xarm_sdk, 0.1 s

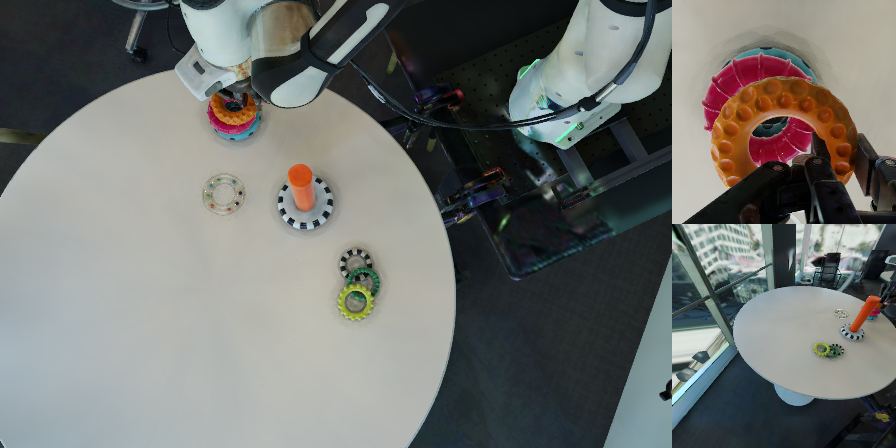R 530 -209 104, -2 1 -100, -86 50 2, 20. Camera 568 238 1066, -8 -18 -98, -91 41 0
arm.set_servo_cartesian([530.3, -209.2, 103.5, 178.7, 0.0, -120.2])
arm.set_gripper_position(198)

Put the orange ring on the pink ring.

arm.set_servo_cartesian([540.9, -219.4, 83.4, 179.8, -0.1, -119.5])
arm.set_gripper_position(0)
